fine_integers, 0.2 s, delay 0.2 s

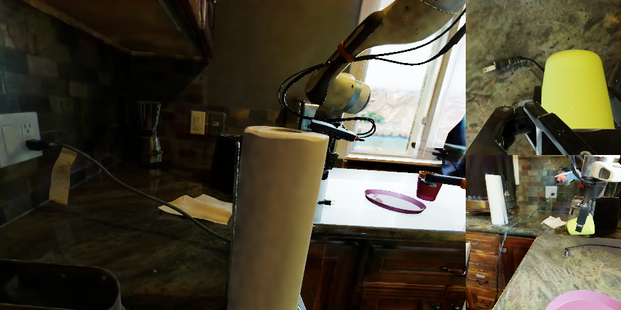R 533 -115 91, 5 25 -97, 74 64 20, 69. Camera 97 552 309, 77 -59 -22, -59 -80 8
53282,-11540,9136,-12501,-27894,-3822,6892

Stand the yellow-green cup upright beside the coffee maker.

52719,-17085,9478,-15863,-28786,-324,2878
